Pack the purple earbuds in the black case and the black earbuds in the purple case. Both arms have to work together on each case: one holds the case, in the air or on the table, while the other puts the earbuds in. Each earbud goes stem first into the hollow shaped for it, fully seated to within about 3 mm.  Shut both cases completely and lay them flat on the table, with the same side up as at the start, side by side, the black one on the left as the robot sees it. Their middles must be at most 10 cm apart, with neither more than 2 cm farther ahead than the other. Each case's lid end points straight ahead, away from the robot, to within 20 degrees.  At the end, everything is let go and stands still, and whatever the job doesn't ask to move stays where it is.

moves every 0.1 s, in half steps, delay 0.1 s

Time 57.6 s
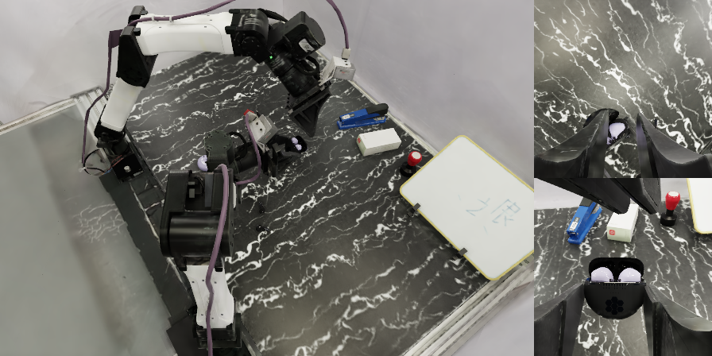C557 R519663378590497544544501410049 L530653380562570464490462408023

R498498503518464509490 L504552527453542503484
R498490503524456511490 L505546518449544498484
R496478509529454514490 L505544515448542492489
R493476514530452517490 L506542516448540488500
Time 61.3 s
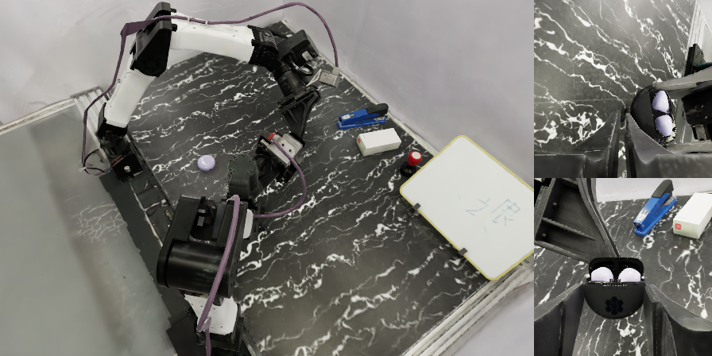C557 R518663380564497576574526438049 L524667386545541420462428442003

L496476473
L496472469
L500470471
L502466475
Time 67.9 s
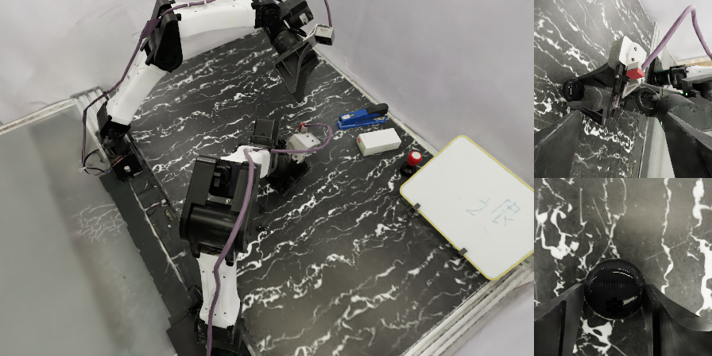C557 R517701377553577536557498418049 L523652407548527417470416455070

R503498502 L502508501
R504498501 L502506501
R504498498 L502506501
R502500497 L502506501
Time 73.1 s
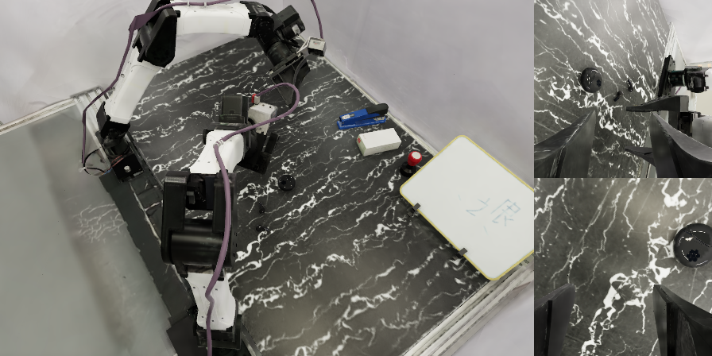C557 R492686382526582551591497459066 L519663409551532420477416451045

R430484531506438506500 L479488467509498494500
R429486532507438504500 L476490463509498494500
R429488532506438506500 L475490458509500494500
R428488537506436506500 L474488459510498492500
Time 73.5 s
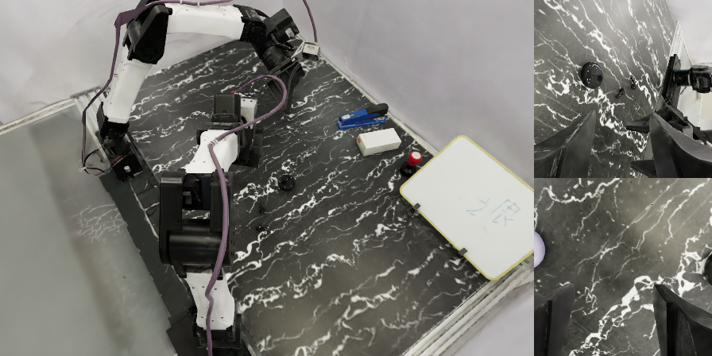C557 R484686384511582556599499484066 L516665406552535422478417448045

R429486540508436505500 L475490462512498493500
R430486538510436507500 L472494463512498493500
R427488536513438506500 L474496464512498493500
R425490535513438506500 L472498465509498494500
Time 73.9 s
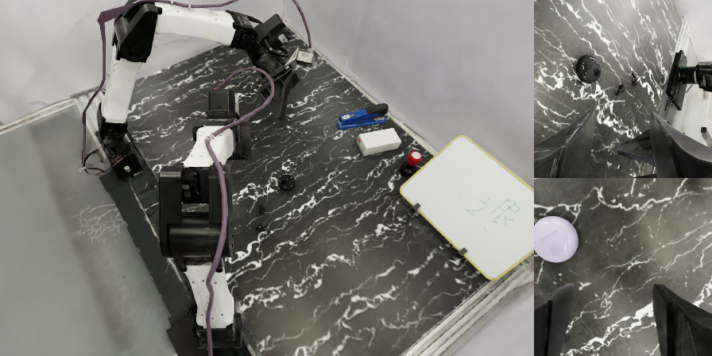C557 R476686388494582557600500510066 L512667401553538424478420445045

R422494535516442505500 L474500466508498495500
R420496534517444506500 L475498469508500495500
R439492527517458506500 L482492476506500494500
R445492526517462506500 L484490477506500494500
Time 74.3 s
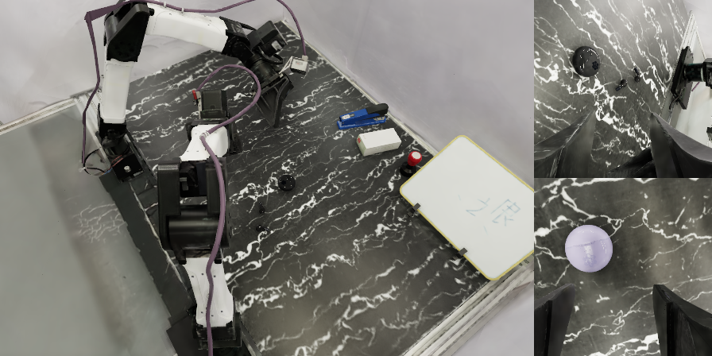C557 R465689391478579557594501535066 L509669397553541425479421442045

R451492523517468506500 L484490477506500494500
R451496520514468507500 L482492476505500496500
R458500513510474507500 L484490480
R468506508507480507500 L488486485
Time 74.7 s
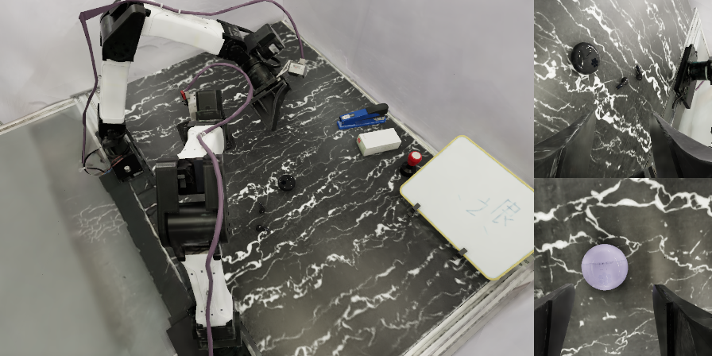C557 R461689394472576558590499544066 L507670396553542426478422441045

R480508506506486506500 L490486489
R483512504504490505500 L490486489
R484518499502492504500 L490484489
R486524496501492506500 L489484488
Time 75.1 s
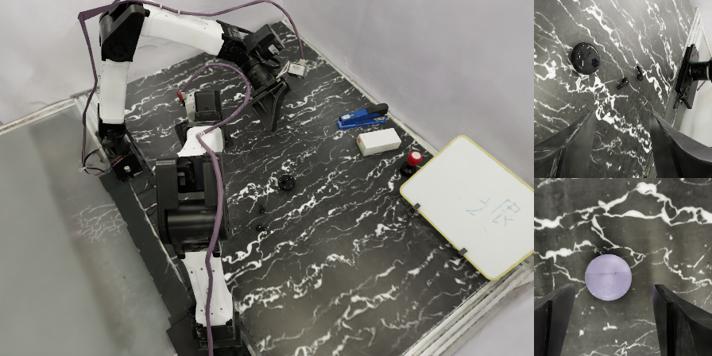C557 R460689395470575559588499547066 L507670396553542426478423440045

R486526493499492504500 L490486489
R487522494501492506500 L495490492
R487514494501492506500
R486508496501492506500 L502504501
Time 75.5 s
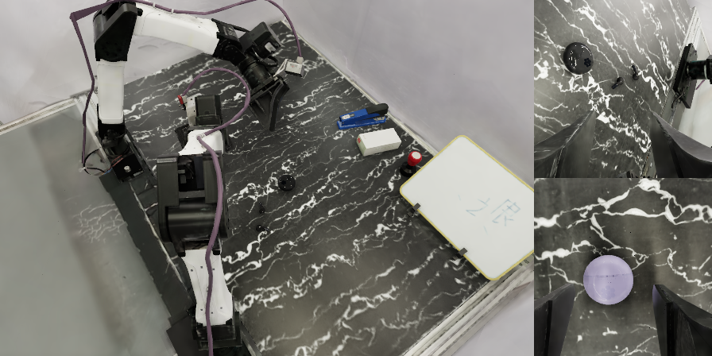C557 R460693395470575559588499547066 L506668394554541426476424440045

R488504497501492506500 L499506502
R488504497501492506500 L499506502
R486504496499492504500 L499506502
R489504495499492504500 L500506500
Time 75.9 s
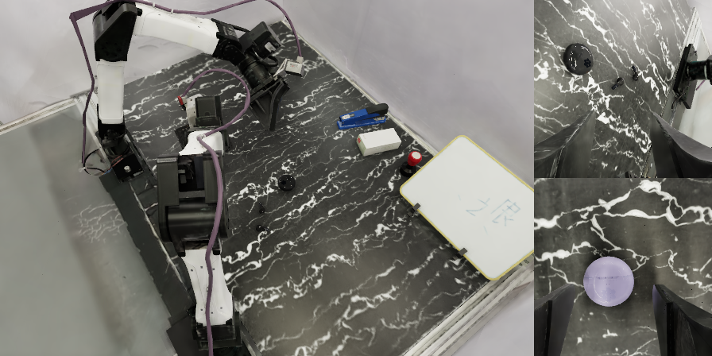C557 R459693395469574560588499548066 L506668394554541426476424440045

R493504496 L500506500
R495502497 L500506500
L500506500
L500506500
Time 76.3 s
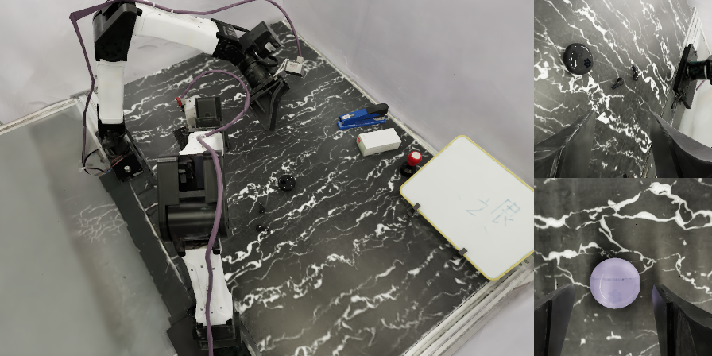C557 R458693395465573558586501550066 L506668394554541426476424440045

L499504502
L500504500
hold
L500504500
L500504500
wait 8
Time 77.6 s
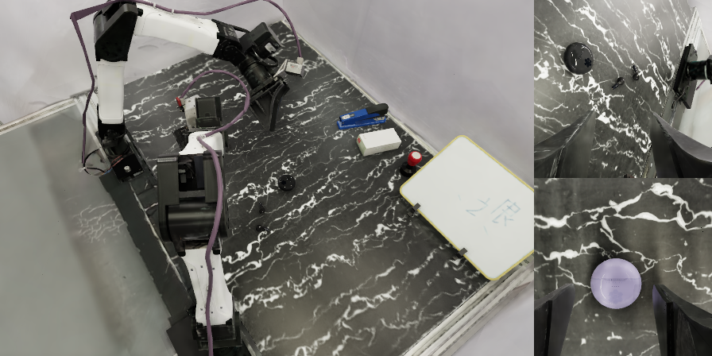C557 R458693395465573558586501551066 L506668394554541426477424440045

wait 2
R501516498
R501526498
R502530497500498500500
R503528499
R501520503
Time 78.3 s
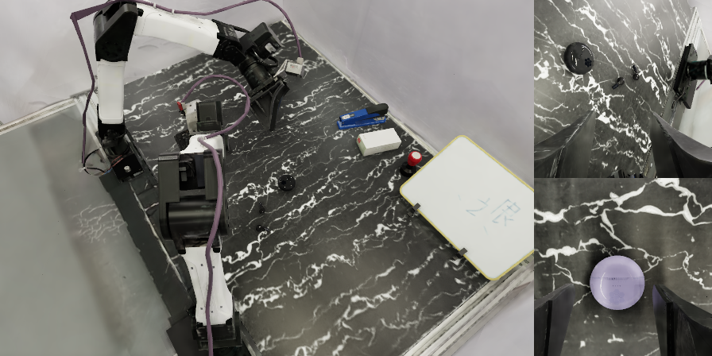C557 R458697393465575557586502551066 L506668394554541426477424440045

R497512508504496501500
R496510507504496501500
R496512507
R497514505
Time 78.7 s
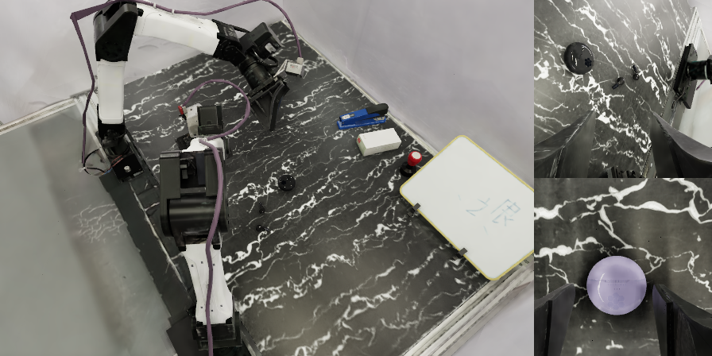C557 R458700393465575557586501551066 L506668394554541426477424440045

R498514503
R498510503
R495502504
R495498504
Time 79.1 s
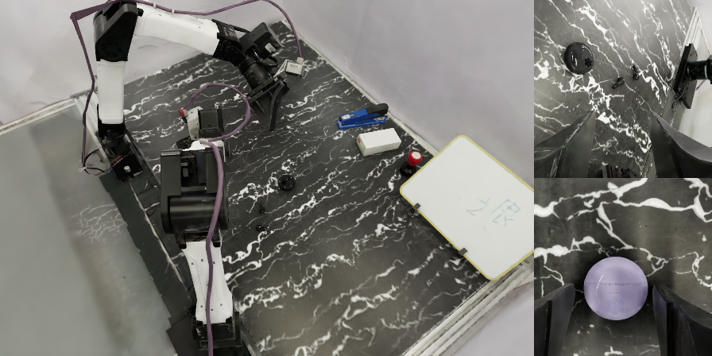C557 R458702393465575557586501551066 L506668394554541426477424440045

R495496504
R498496503
R496498502
R496498502
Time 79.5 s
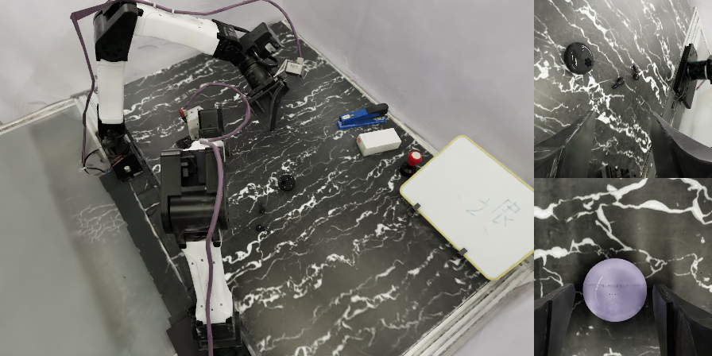C557 R458702394465574557586501552066 L506668394554541426477424440045

R496498502
hold
hold
hold
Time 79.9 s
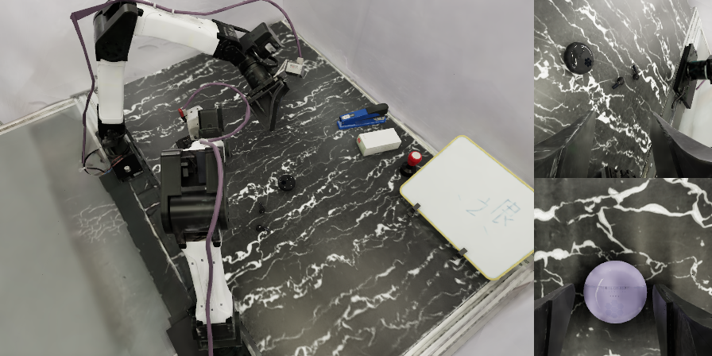C557 R458702394464574557585501552066 L506668394553542426477423440045

hold
hold
R500500500500500500460
R500500500500500500460
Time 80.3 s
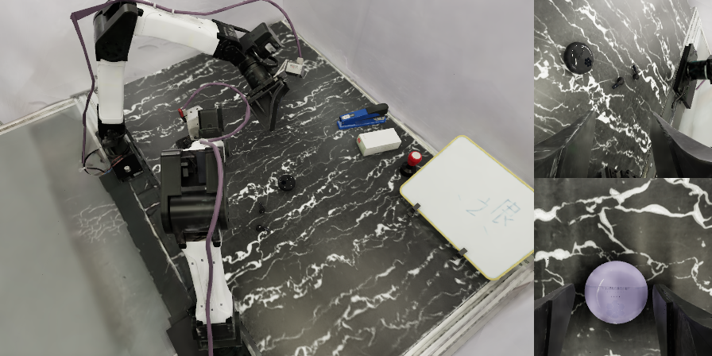C557 R457702394464574557585501553060 L506668394553542426477423440045

R500500500500500500460
R500500500500500500460
R500500500500500500460
R500500500500500500460
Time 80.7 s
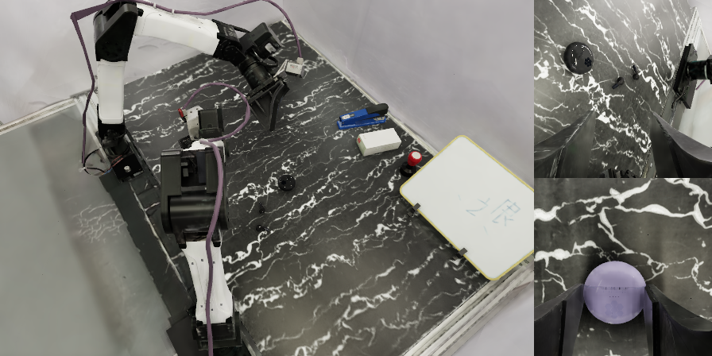C557 R457702394464574557585501553049 L506668394553542426477423440045

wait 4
R500480500
R500460500
R500430500
R500402500
R501392503
R521398485510498495490 L477504502504498501460
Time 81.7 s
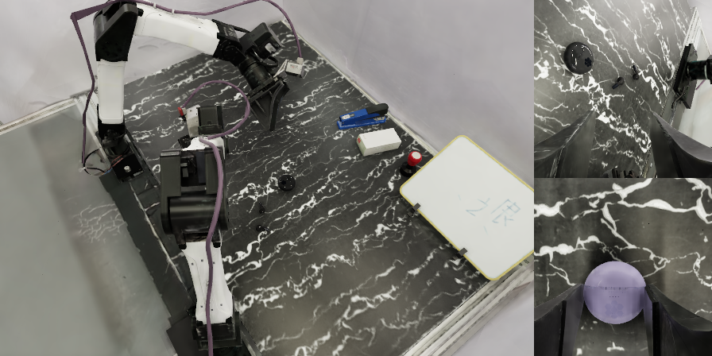C557 R457699393464576555585502553049 L506668394553542426477423440045

R543418463515496491490 L453508503509494501460
R560442441513494487490 L433510504511492502467
R571464427517496489490 L430494502516492494500
R570472429524498492490 L438478503519490486500
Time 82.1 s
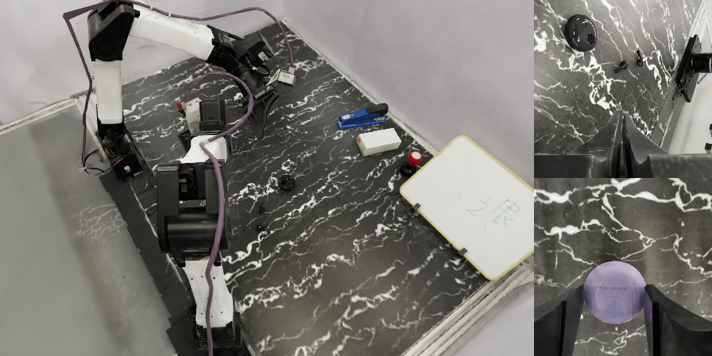C557 R462690388465574558584497554049 L498674393551546428484422439000

R563476429532498495490 L440480504523490484500
R542466461533498497490 L461486508519492486500
R545454489539502499490 L461490494519492486500
R552450505543506500490 L457494479519492486500
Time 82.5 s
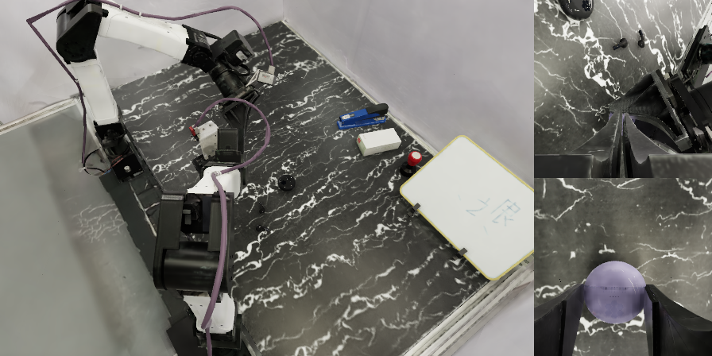C557 R471692375467571562584492553049 L488672392555550433485427433000

R565458495545510501490 L437500461519492489500
R550460497535508501490 L459486471516494487500
R533450515534504499490 L489482466513498484500
R516444530533500497490 L509490465510500485500
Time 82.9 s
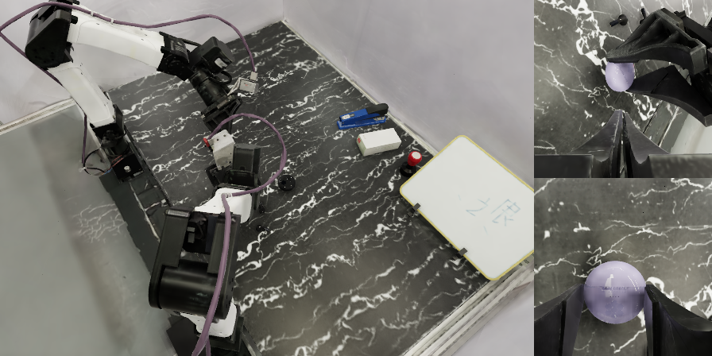C557 R480692371471562572587486547049 L479673386556554438486432428000

R512448525530498498490 L508500455508500488500
R515456517525500498490 L504498453505502489500
R515460514520502499490 L510486473504498486500
R511462512517502499490 L520484487503496485500
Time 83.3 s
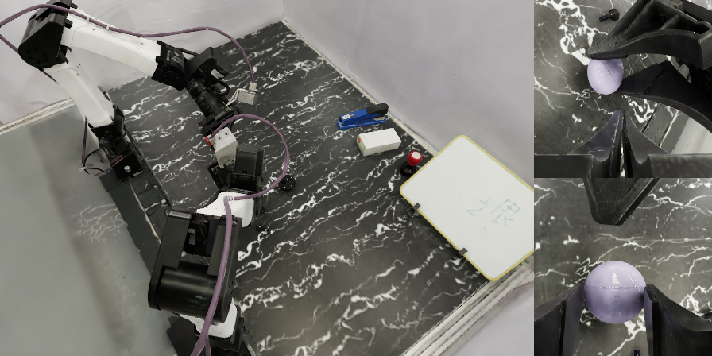C557 R481689374470556577587482546049 L477676379555556438484434427000

R508466510514500500490 L524488492503496485500
R507468507513502499490 L524494489503496488500
R507470504511502498490 L518496490502498489500
R507472504510502499490 L518500490502498489500
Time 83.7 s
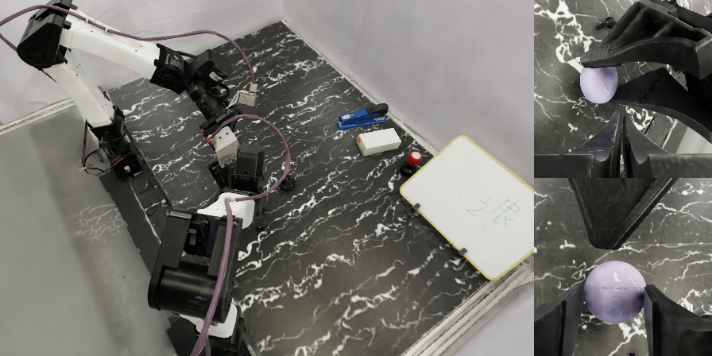C557 R481688375470553579587481546049 L479675377557555439483435426000

R507474504508502498490 L517504492501498491500
R507484504 L518508490502498494500
R503496502 L519508489502500494500
L517504492503500492500
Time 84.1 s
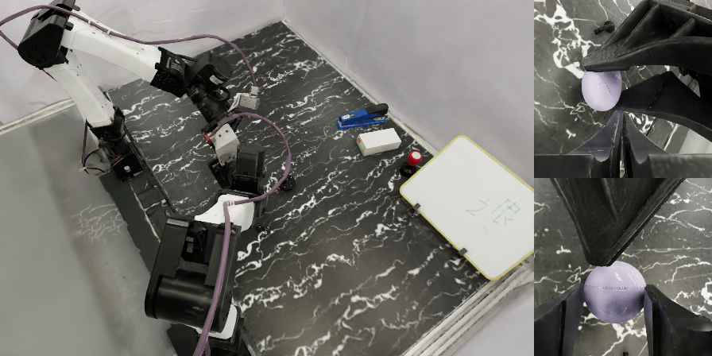C557 R482685375471550581587478545049 L480677376557555439483435426000

L517498496501498491500
L514494500501498491500
L512494500501498491500
L510496499501500491500
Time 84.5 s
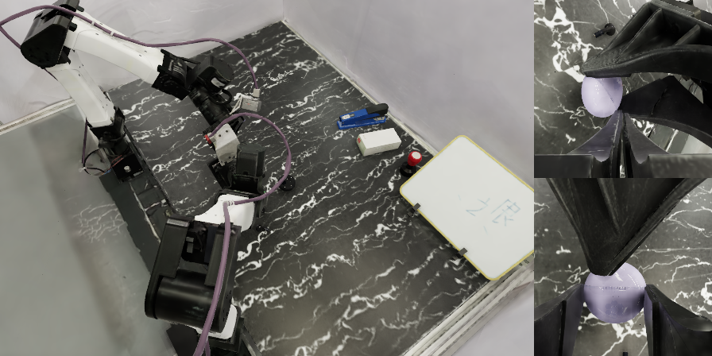C557 R482684375471550581587478545049 L481677375558555439483435426000

L510496499501500491500
L507496500502500494500
L506494499
L503496499
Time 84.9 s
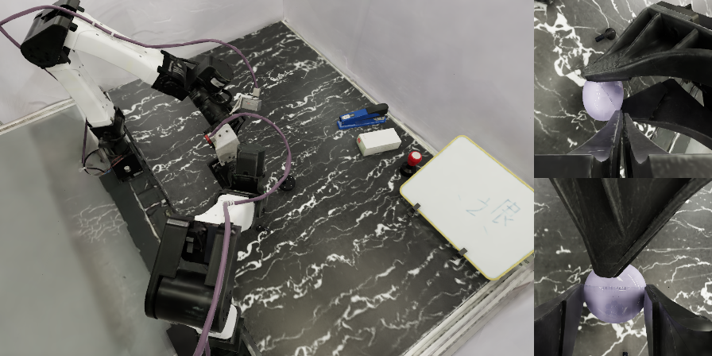C557 R482684375471550581587478545049 L482677375559554440482436425000

hold
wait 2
L502508501
L503520502501502498500
L503528502
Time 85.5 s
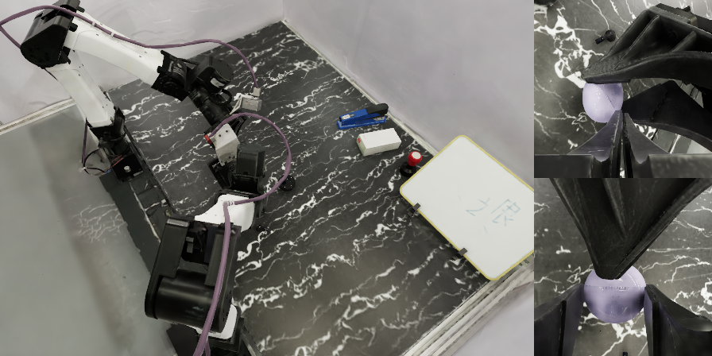C557 R482684375471550581587478545049 L483677375560553440481437425000

L499536504
L498538506
L499532504
L498534506
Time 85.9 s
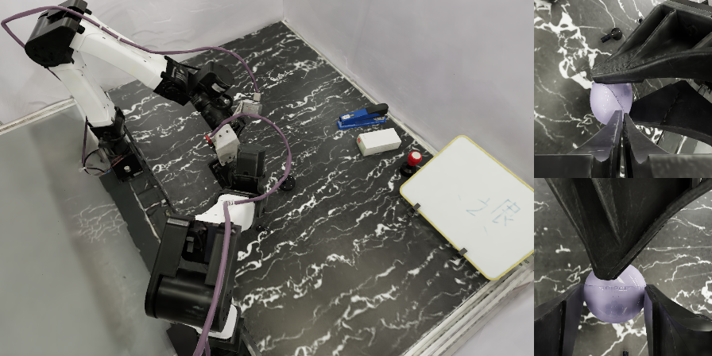C557 R482685375471551581587478544049 L483681375559553440481436425000

R496494502 L496536507
R495490504 L496538509
R495486508507496500490 L494538513
R493482510509496501490 L495536516
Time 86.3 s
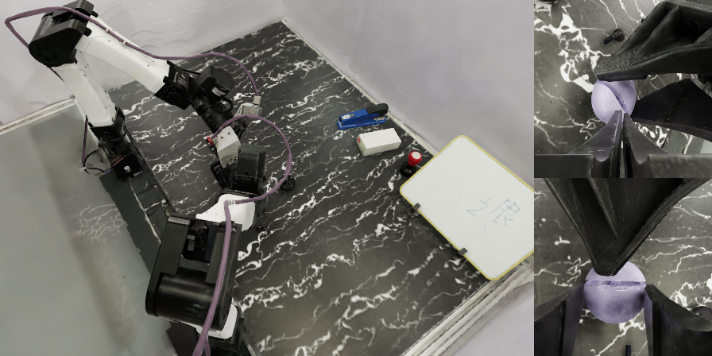C557 R483687374473554580588480544049 L483684375560551439479436426000

R492480512509496501490 L494532517
R492480512510496499490 L494518517
R494480513510496499490 L491504513
R495480511509496501490 L490488515
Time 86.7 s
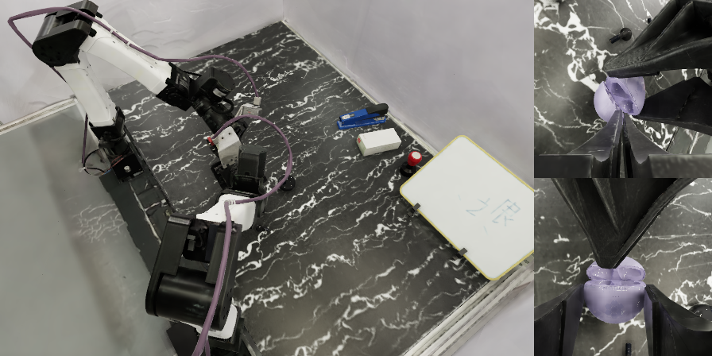C557 R483687374473554580588480543049 L483686376560552439479436426000

R495482511509496501490 L486476517
R496484509507498500490 L482466524
R500488507 L480458527
R503504495 L485464523
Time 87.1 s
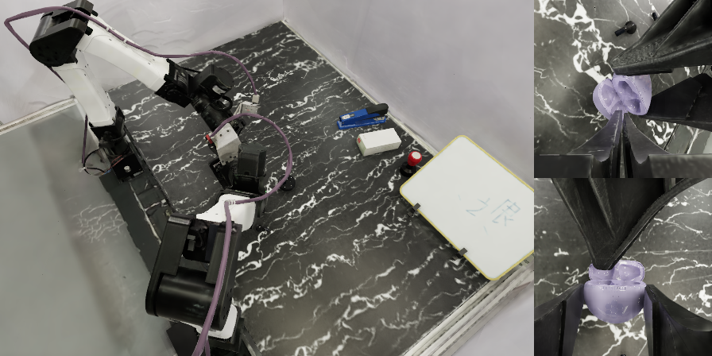C557 R482683377470548583587477545049 L481685378559554440482437425000

R504518486488504500490 L489472517
R505524482486504500490 L491480506
R505526482486504500490 L496480502
R504526483486504500490 L501480503
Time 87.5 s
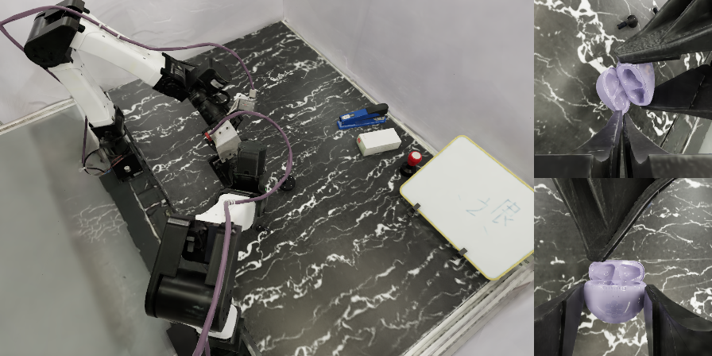C557 R482682377470546584586476544049 L479683381559555440482437424000

R504522486488504500490 L503482502
R502516489493502500490 L502490501
R502510494
R501504498
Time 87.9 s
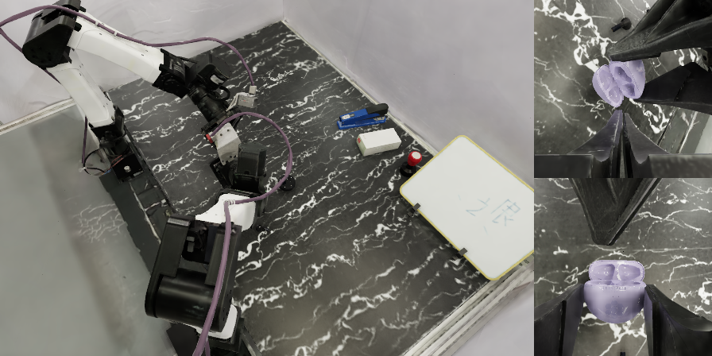C557 R483684376471550582587478544049 L480681381559553439480437425000

hold
hold
L491490513
L483480527
R529496495506504506490 L489478521506502494538
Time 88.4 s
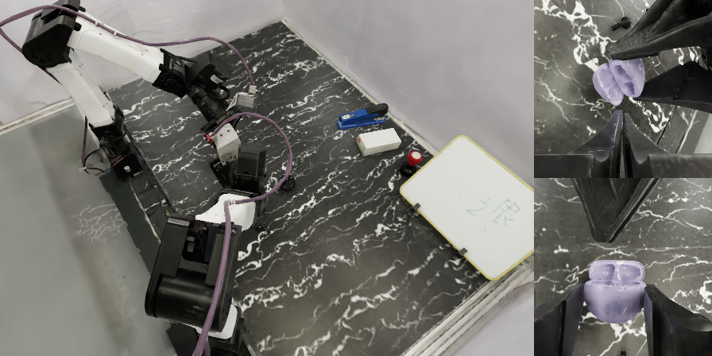C557 R483684375471550581587478544049 L479680382559553439480437425000

R559490491512508510490 L499482504514506490538
R578486486518512516490 L506494487518510488532
R587490483525508521490 L522514466524508485500
R576494483530502527490 L539526451529506481500
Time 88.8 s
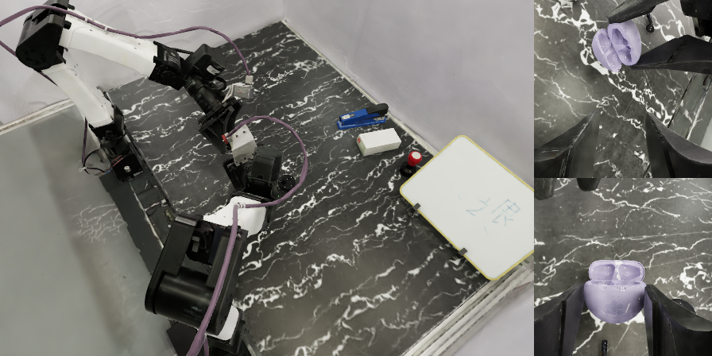C557 R493683374475546585591480537049 L479677384561553440476441423038

R555496488529494526490 L545530453530504479500
R546502485527490527490 L553536451529498478500
R539500477527486525490 L559546450529494478500
R540498471530486524490 L559550443529494478500
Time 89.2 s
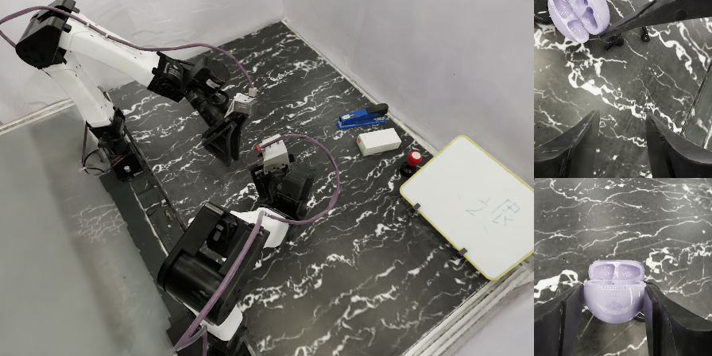C557 R506683373475532591594485531049 L484678375562553442465453419038

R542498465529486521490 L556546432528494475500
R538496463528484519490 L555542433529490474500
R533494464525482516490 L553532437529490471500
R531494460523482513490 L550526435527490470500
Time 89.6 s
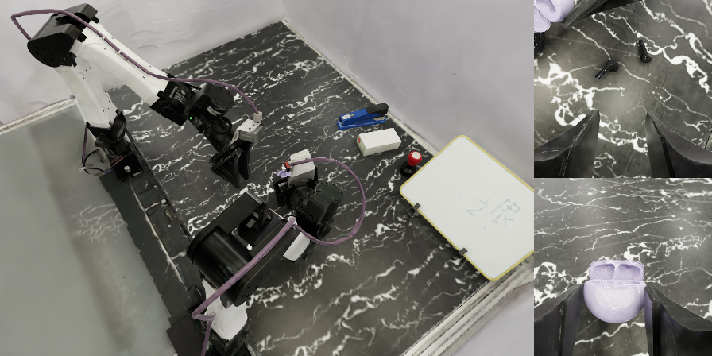C557 R516682368472517594595490530049 L489684362565554447458468415038

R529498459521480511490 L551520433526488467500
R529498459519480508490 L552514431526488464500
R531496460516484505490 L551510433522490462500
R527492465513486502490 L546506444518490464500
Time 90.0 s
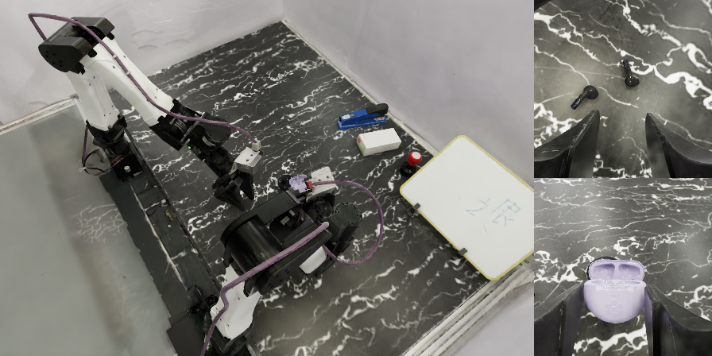C557 R523683363467507594594492533049 L493689350570553451453483414038

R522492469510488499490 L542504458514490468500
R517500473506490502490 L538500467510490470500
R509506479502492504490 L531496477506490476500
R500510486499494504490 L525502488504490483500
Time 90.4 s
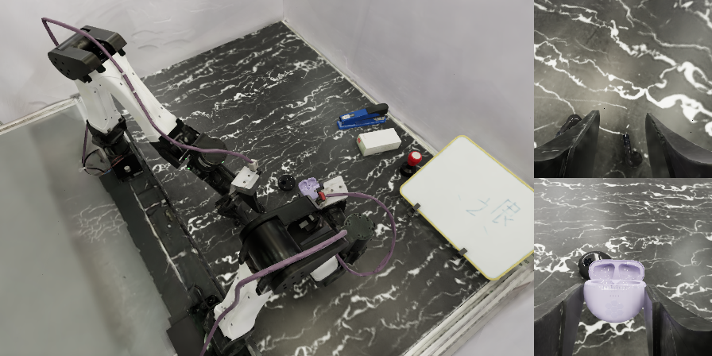C557 R528681359464501593593488536049 L496691343575548454451494413038

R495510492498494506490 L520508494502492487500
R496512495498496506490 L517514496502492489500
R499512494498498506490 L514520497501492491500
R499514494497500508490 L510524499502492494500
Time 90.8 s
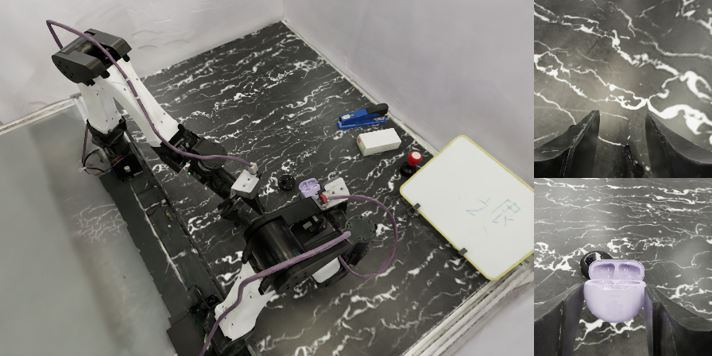C557 R528680358462500592592487538049 L498691342577545455452497413038

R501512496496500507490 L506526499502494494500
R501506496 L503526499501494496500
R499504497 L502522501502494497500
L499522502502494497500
